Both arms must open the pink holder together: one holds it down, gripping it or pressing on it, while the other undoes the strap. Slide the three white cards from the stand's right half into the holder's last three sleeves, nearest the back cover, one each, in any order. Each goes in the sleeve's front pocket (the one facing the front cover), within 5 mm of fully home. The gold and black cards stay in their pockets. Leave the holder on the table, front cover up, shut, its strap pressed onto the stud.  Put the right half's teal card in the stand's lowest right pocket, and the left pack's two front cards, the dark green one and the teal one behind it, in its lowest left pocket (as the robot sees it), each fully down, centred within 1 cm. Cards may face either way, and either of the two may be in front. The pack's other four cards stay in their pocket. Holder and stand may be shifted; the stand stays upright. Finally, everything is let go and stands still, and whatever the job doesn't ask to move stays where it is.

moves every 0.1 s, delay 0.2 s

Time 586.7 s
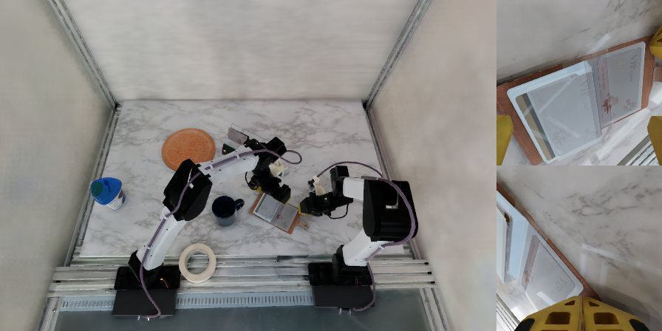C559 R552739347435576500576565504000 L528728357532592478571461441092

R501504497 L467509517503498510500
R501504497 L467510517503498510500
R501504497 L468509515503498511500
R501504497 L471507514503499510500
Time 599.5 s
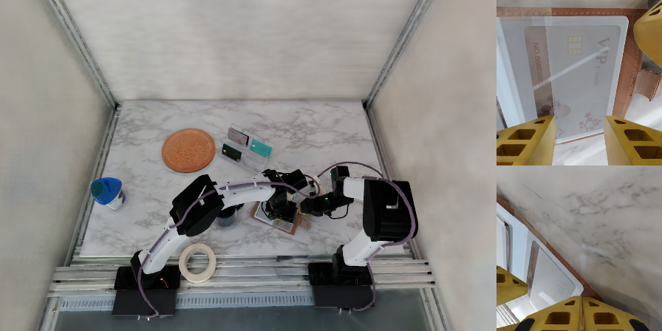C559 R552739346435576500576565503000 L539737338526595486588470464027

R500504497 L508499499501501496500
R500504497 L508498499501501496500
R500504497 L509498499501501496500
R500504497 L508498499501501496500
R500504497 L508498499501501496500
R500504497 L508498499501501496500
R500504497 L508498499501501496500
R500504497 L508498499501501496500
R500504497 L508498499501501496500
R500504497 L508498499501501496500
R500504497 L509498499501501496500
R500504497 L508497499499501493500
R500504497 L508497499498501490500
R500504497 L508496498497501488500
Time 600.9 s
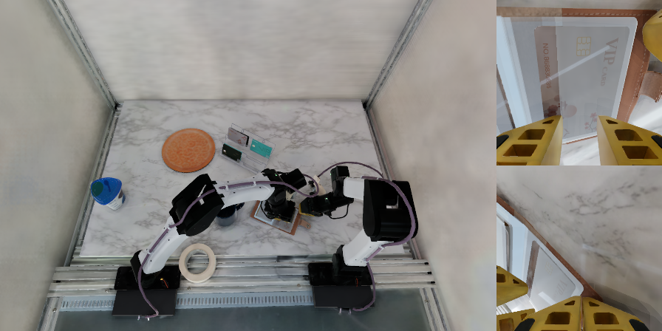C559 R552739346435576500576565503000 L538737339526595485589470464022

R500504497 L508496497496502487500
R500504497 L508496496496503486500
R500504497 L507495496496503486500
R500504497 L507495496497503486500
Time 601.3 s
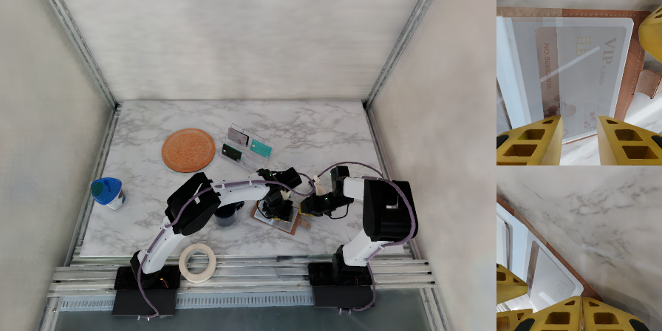C559 R552739346435576500576565503000 L538737339535592482586461467022

R500504497 L507495497497503487500
R500504497 L506495498499503490500
R500504497 L506496498500503493500
R500504497 L506496498502503495500
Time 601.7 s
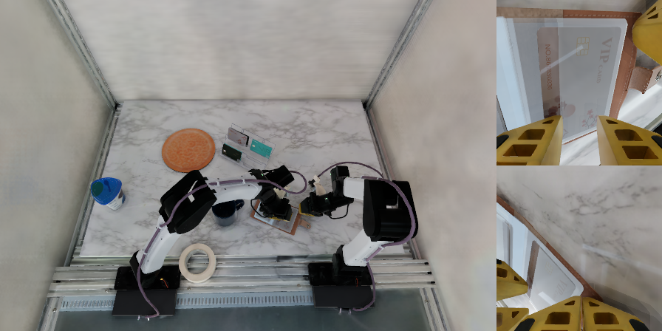C559 R552739346435576500576565503000 L538736339545586478581450470022

R500504497 L506496498502503496500
R500504497 L506496498502503497500
R500504497 L506496498502503497500
R500504497 L506496498502503497500
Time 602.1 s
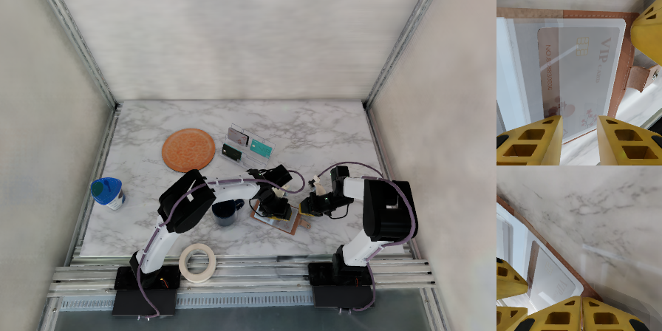C559 R552739346435576500576565503000 L538736339546586477581449470022

R500504497 L506496498502503497500
R500504497 L505491498502503497500
R500504497 L503485499502503497500
R500504497 L501478500503504497500
R500504497 L500470501503504498500
R500504497 L497467506506506504500
R500504497 L495463511508507510500
R500504497 L491464518510508514500
R500504497 L482474519510509517500
R500504497 L466490517506510518500
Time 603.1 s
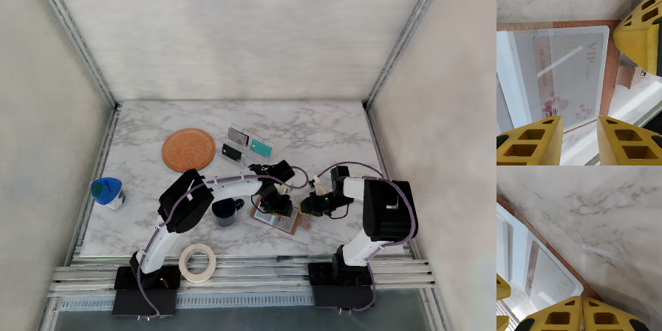C559 R552739346435576500576565503000 L540728344544588482581453464022

R500504497 L455496517503510517500
R500504497 L452495522502509512500
R500504497 L457490523502509507500
R500504497 L467487518501509504500
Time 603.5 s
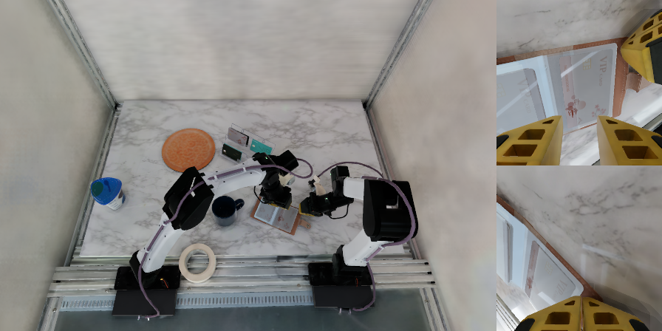C559 R552739346435576500576565503000 L532728350530594483583465457022

R500504497 L474488511501509503500
R500504497 L479489506500508502500
R500504497 L482490504500507502500
R500504497 L483491502500506502500
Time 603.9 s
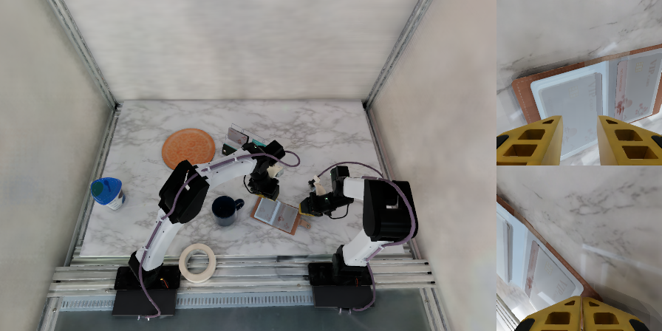C559 R552739346435576500576565503000 L525729356528595484582468453022

R500504497 L485493499499505502500
R500504497 L486496496499504502500
R500504497 L487498495498504502500
R500504497 L489498496499503502500
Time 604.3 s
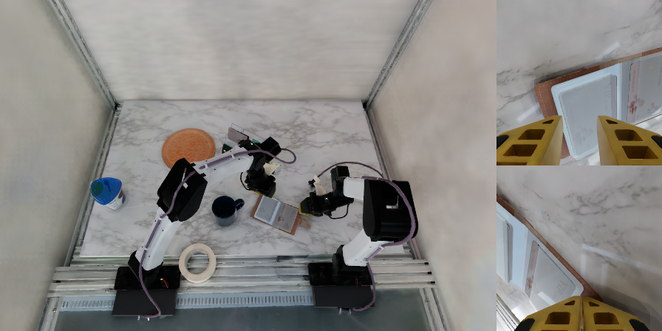C559 R552739346435576500576565503000 L522729359527595484580468450022

R500504497 L492496499
R500504497 L493495498
R500504497 L494494498
R500504497 L496492499
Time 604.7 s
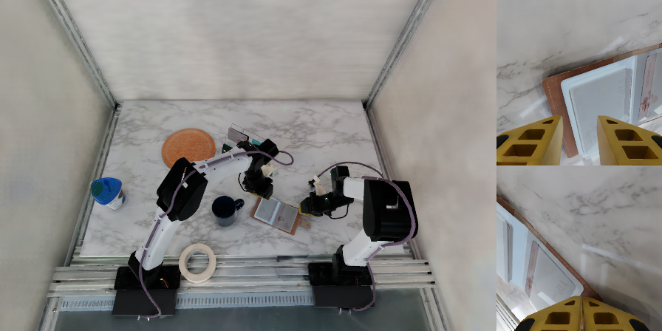C559 R552739346435576500576565503000 L520732358525595482580469449022

R500504497 L496491499
R500504497 L496491499
R500504497 L496491499
R500504497 L496491499
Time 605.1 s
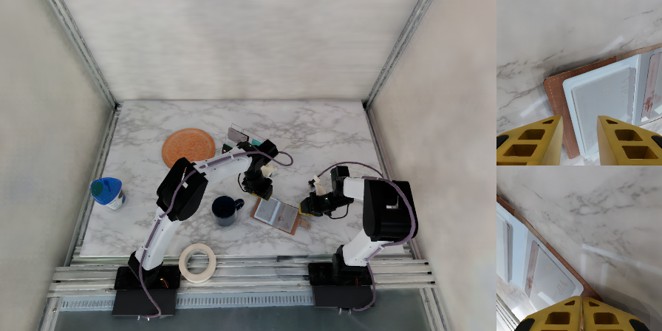C559 R552739346435576500576565503000 L519732358525595482580469449022

R500504497 L497491500
R500504497 L498491499
R500504497 L498491499
R500504497 L499491499
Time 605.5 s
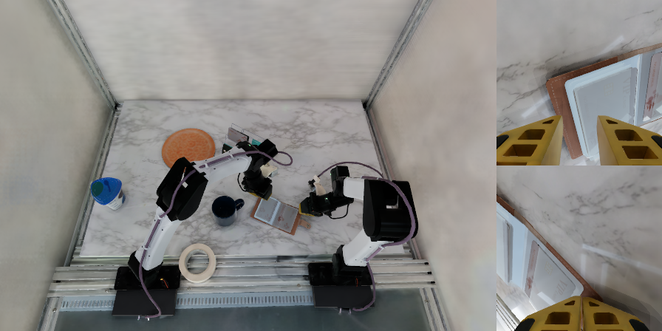C559 R552739346435576500576565503000 L519732358525595482580469448022

R500504497 L500491500
R500504497 L501491501
R500504497 L502491502
R500504497 L503492502
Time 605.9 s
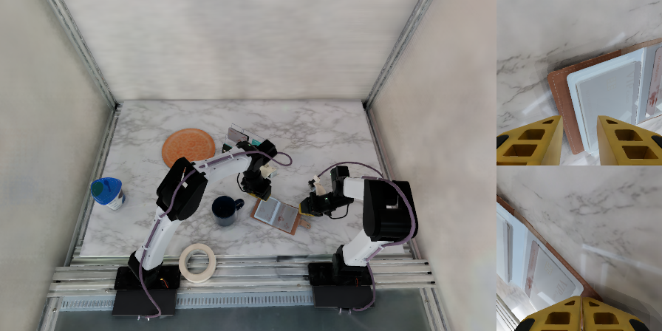C559 R552739346435576500576565503000 L518732357524595481580470448022

R500504497 L503494502
R500504497 L502497502
R500504497 L502499502
R500504497
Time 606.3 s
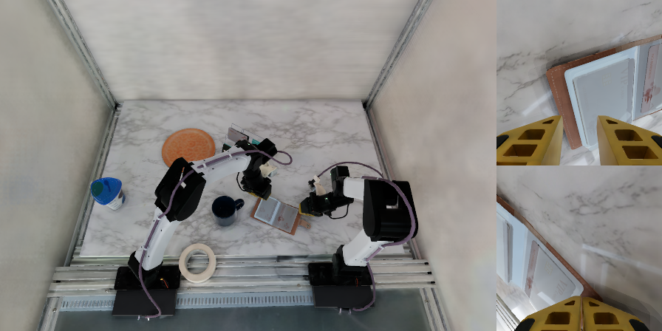C559 R552739346435576500576565503000 L518730357525595482580469448022

R500504497
R500504497
R500504497
R500504497
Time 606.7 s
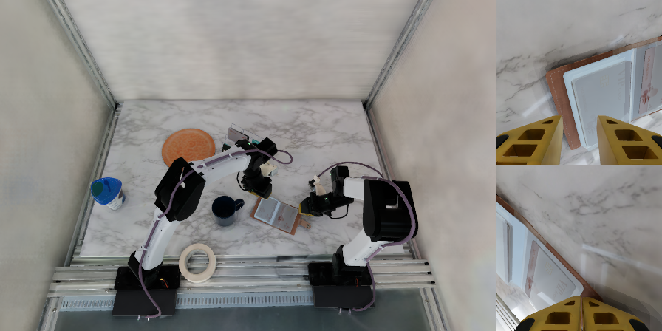C559 R552739346435576500576565503000 L519730358525595482579469448022

R500504497
R500504497
R500504497 L500501500499500500529
R500504497 L500501500499500500529
R500504497 L500502500499500500515
R500504497 L499503499
R500504497 L499503498
